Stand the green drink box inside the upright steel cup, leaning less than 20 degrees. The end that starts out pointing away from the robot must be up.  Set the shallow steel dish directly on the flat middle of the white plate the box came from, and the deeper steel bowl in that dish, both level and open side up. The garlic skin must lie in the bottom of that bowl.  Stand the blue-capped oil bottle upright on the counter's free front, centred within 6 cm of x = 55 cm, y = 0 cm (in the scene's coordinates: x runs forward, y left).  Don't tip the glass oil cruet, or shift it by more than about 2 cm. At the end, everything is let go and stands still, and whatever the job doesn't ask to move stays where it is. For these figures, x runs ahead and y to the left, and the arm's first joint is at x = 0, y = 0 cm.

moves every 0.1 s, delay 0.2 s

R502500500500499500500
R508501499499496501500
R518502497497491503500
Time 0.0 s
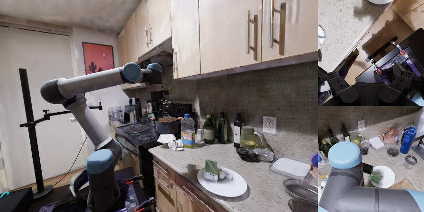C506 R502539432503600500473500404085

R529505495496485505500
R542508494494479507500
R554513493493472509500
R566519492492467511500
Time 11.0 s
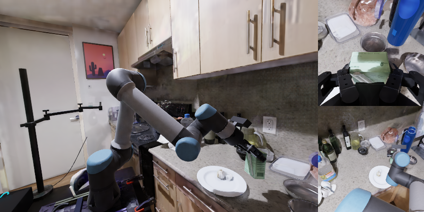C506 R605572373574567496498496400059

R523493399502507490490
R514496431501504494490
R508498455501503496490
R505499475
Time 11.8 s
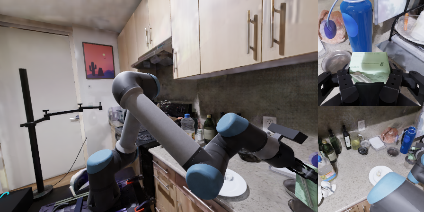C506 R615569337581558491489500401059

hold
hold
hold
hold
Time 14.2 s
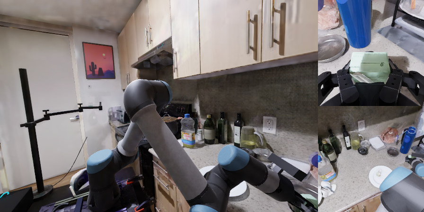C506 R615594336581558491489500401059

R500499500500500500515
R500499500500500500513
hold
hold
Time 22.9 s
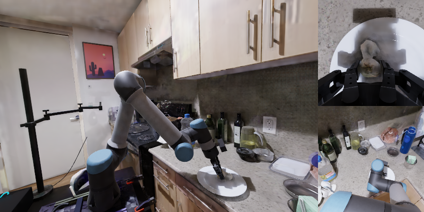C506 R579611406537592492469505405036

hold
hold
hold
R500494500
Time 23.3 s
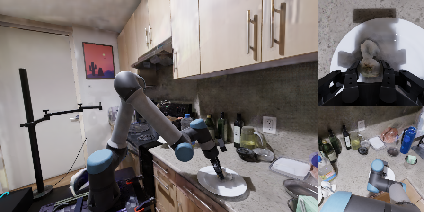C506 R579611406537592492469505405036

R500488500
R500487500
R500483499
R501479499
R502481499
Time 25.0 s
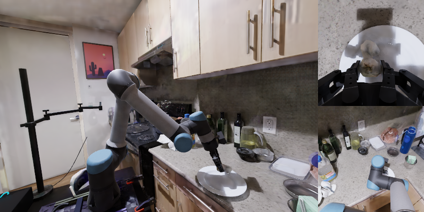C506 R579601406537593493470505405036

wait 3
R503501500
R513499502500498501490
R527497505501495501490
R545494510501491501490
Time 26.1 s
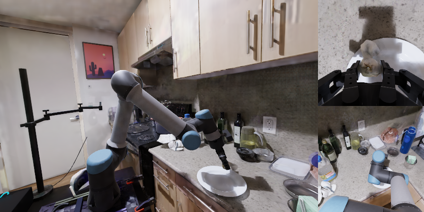C506 R589599407537593495475505403036

R605489537502476501490
R606491542502475501490
R603493546502475501490
R598495549502475500490
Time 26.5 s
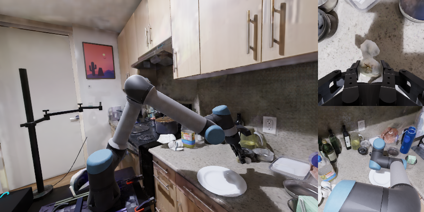C506 R612595414537593502491506401036

R590497551502475500490
R581500551502476500490
R570502550502477500490
R558504546502479500490
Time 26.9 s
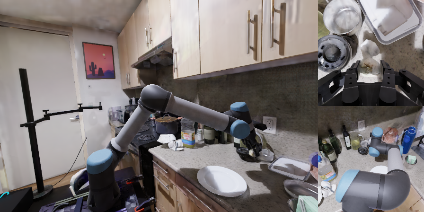C506 R637593424535593511512507401036

R547505542502482500490
R535505535502485500490
R524505527502489500490
R515505518501493500490
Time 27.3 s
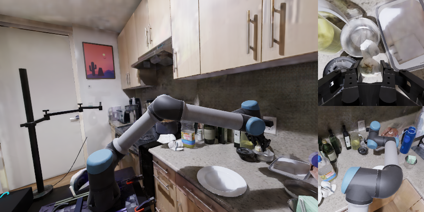C506 R652593435533593518529509405036

R508505512501496500490
R504505507
R501505505
R500505504
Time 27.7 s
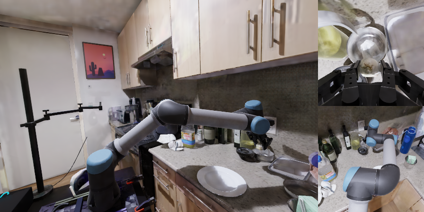C506 R657593439532592522535509407036

R500505503
R500504503
R500503502
R500502501
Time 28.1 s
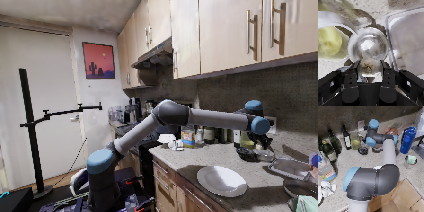C506 R657594440532592522536510407036

hold
hold
hold
hold
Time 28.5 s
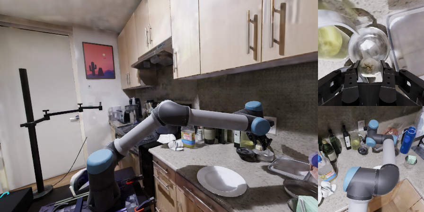C506 R657594440532592522536510407036

R509514506
R524543519
R531559526
R527553523
R519538517
R511522510
R505511505
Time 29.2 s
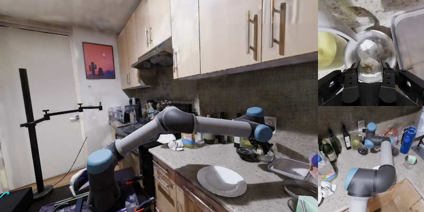C506 R663605445531592522536510407036

R503505502
R501502501
R501501500
hold
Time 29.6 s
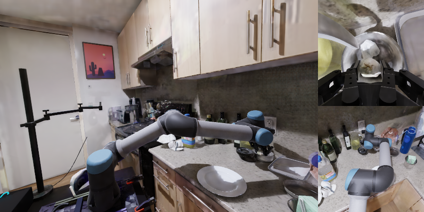C506 R665609447532592522536510407036

hold
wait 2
R500499500500500500514
R500499500500500500511
R500499500500500500511
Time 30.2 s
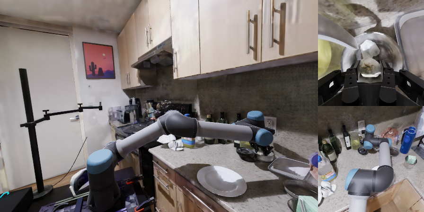C506 R665609447532592522536510407036

R500499500500500500511
R500499500500500500510
hold
hold
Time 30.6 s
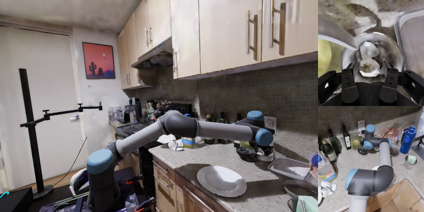C506 R665609447532592522536510407048

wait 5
R500494500
R500488500
R500486500
R500481500
R500477501
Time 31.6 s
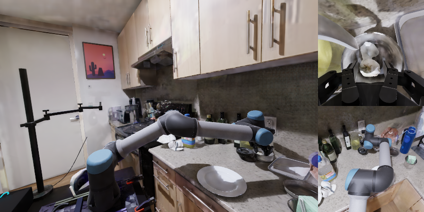C506 R665609447531592522536510407047

R500478501
R500476500500500500480
R499475499500500499480
R499477499500500499480
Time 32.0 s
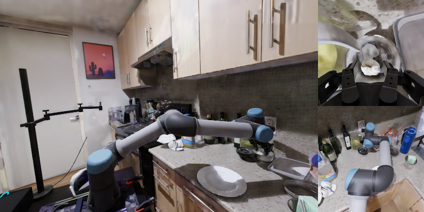C506 R665605447531592522536510407047

R498476497
R497475496500500500492
R497478496
R498483496
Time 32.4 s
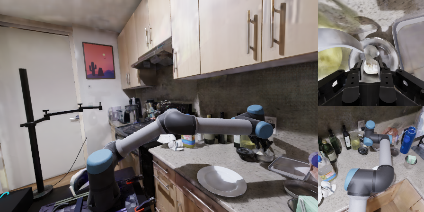C506 R664600447532592522536510407028

R499488496
R500492496
R501494497
R501495497
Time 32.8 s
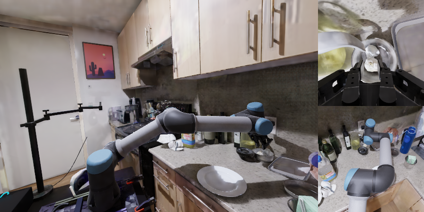C506 R664597447531593522536510407028

R501495497
R501497498
R500498499
hold
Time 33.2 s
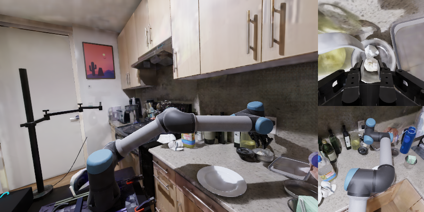C506 R664596446531592522536510407028

hold
hold
R500502500
R500503500
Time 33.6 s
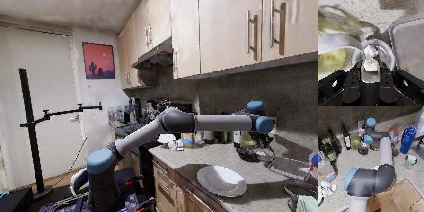C506 R664595446532592522536510407028

R500503500
R500503500
R500503500
R500503500
R496505482496499501500
R485511436485497504500
R465517379472494509500
R467513387474495508500
R447511354467492513500
R456506389475494511500
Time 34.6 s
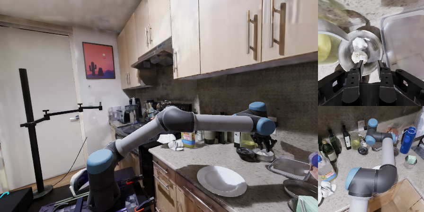C506 R661598434529595513538502407028

R443503377473492515500
R446501393477493514500
R457499420483494511500
R470497447489496508500
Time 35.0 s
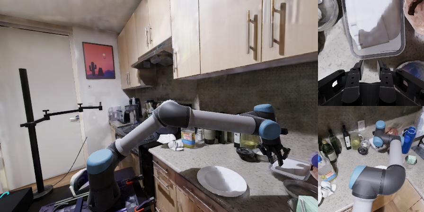C506 R650601404519598492544484411028

R483497471494498504500
R491496486497499502500
R495496493
R498496497
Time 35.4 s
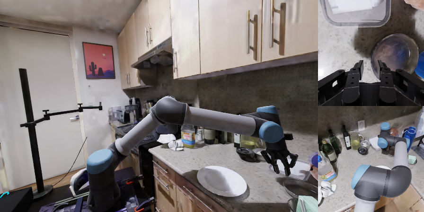C506 R642601388512598482549478415028

R499497498
R500498499
R500499500
hold
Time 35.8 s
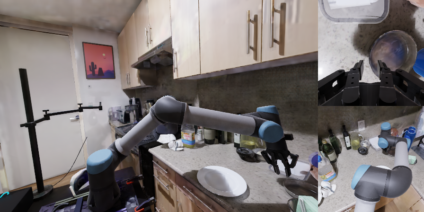C506 R641600387511597481549478416028

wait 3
R502512499
R504535494
R505546492
R504544493
R503534495
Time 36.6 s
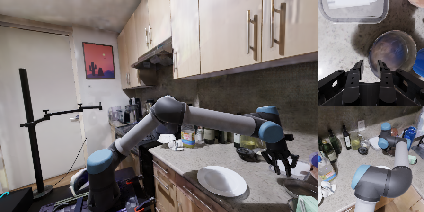C506 R641602386512597480549477416028

R501522497
R500514498
R500510499
R500508499
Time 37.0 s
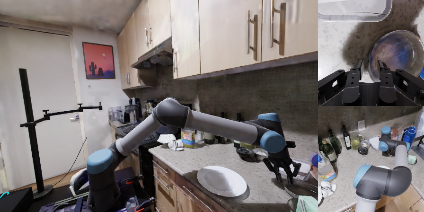C506 R642609385512597480549477416028

R500507500
R500505500
R500502500
hold
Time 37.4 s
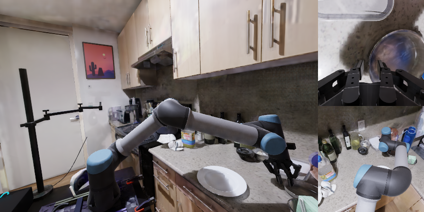C506 R642611385511597481549477416028

hold
R500498500
R500498500
R500498500
R500498500
R500498500
R500498500
R500498500
R500498500500500500472
R500498500500500500472
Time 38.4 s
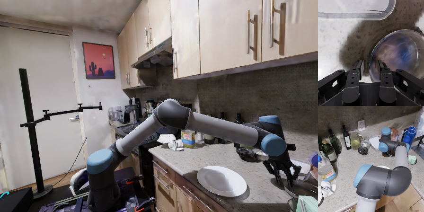C506 R642612385511597481549478416028

R500498500500500500472
hold
R500499500500500500484
hold
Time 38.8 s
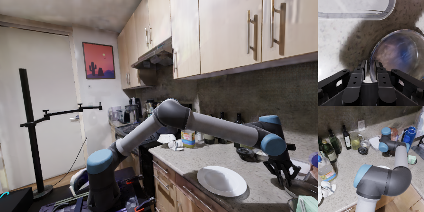C506 R642612385511597481549478416010

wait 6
R501497500
R501494500
R501488500
R500483500
R500484500
R500481500
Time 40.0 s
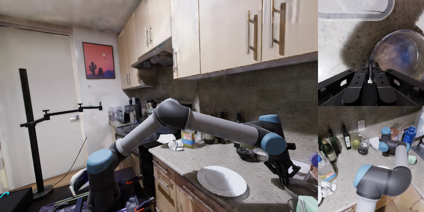C506 R642611385511598481549478416003

R500479500
R500482500
R500487500
R501492500
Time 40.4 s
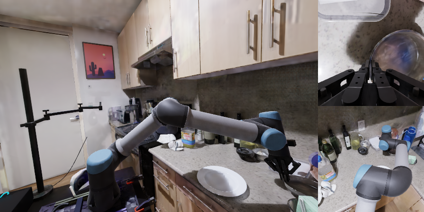C506 R642606385511598481549478416003

R501496500
R501498500
hold
hold
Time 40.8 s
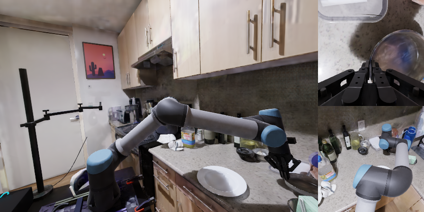C506 R642604385511598481549478416003

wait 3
R497500502
R490498506
R479495512
R465492520
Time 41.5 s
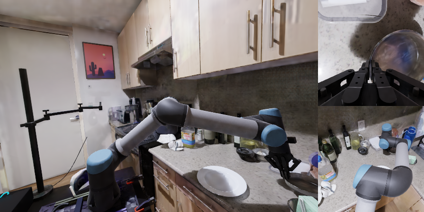C506 R642603385511597481549478416003

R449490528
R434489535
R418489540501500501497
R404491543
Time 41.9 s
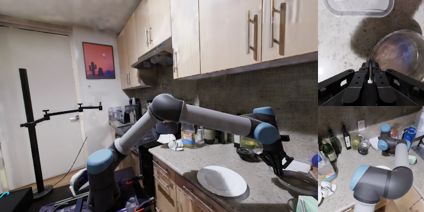C506 R635601388511597481549478416003

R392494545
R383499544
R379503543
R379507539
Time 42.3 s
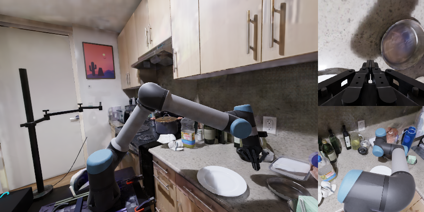C506 R614599398511598481549478415001

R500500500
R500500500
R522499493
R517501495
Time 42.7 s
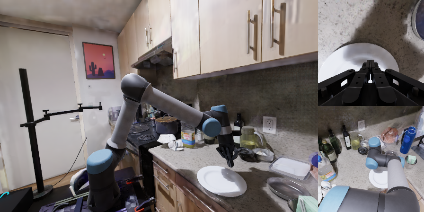C506 R592598406511598482549479415001

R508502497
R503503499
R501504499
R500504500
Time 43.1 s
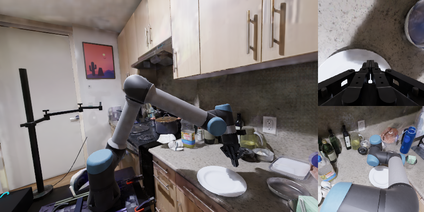C506 R597597404511598482549478415001

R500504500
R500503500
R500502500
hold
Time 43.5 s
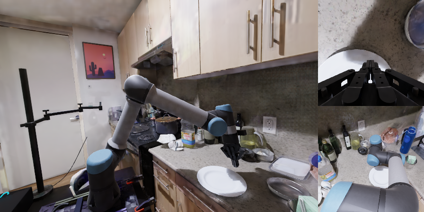C506 R597598404511598482549479415001

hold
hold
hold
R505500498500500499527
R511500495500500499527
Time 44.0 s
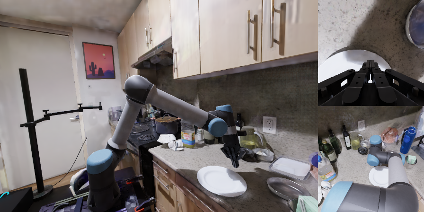C506 R597599404510598482549479415001

R516501494500500499527
R520502492500500500527
R522502492500500500516
R522502492
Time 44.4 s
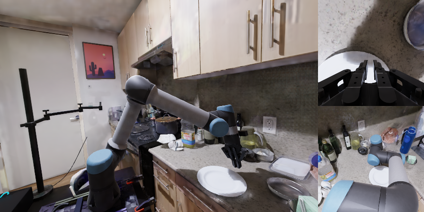C506 R599599403511598482549479415019

R522502492
R522503491
R522503491
R522503491
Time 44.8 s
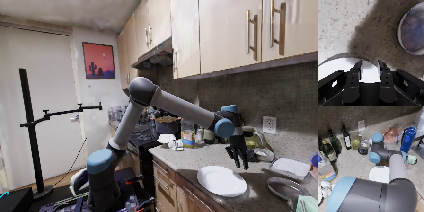C506 R604599401511598481549479415028

R523503492
R522502492
R523502492
R523503492
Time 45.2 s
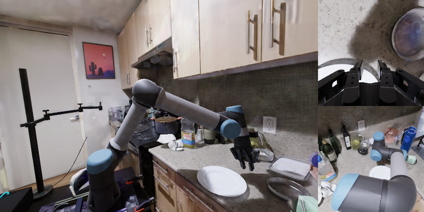C506 R609600399511598481549479415028

R522503492
R522503492
R520503492
R519502492
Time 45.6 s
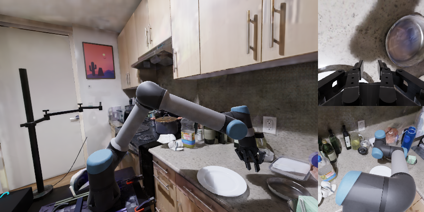C506 R615600397511598481549479415028

R517502493
R516502494
R514502495
R513502495
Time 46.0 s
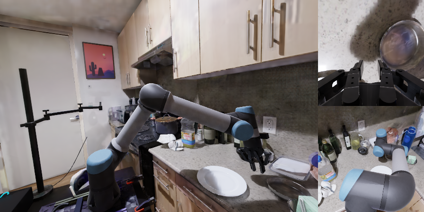C506 R619601395511598481549479415028

R512502496499500500500
R511502496
R510501496
R508501497
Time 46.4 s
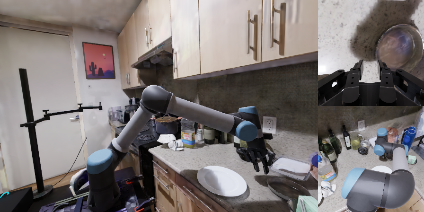C506 R623601394511598481549478415028

R507501497
R507501497
R506501497
R506501498
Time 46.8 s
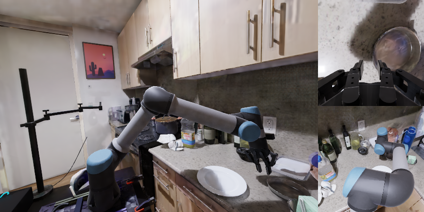C506 R625601393511598481549478416028

R505501498
R505501498
R504501498
R504501498
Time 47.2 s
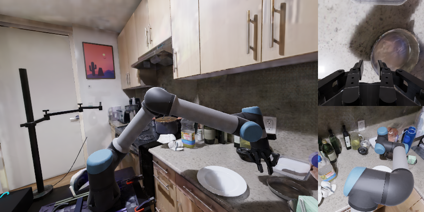C506 R626601393511598481549478416028

R504501498
R504501498
R504501498
R504501498
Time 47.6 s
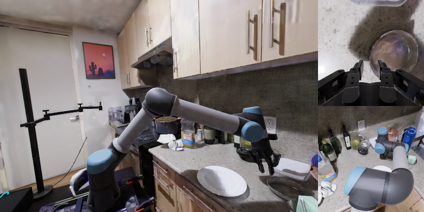C506 R627601392511598481549478416028

R504501498
R504501498
R504501498
R503501498
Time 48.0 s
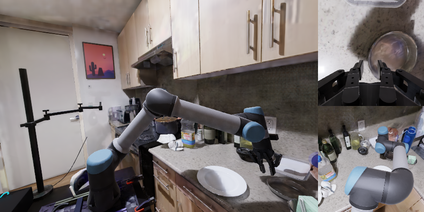C506 R628602392511598481549478416028

R502501499
hold
hold
hold
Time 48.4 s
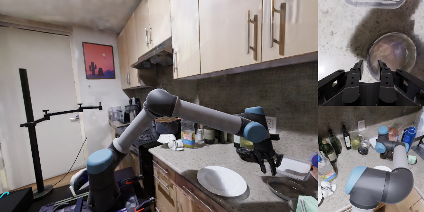C506 R629602392511598481549478416028

R500510498
R498529496
R497539495
R497535496
R497526497
R497516499
